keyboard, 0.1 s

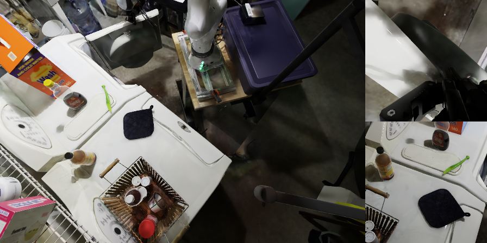R -334 955 984, 0 100 1, -36 1 -93, 0. Camera 930, 0 96 27, 100 0 0

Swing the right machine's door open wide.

> a1 w3
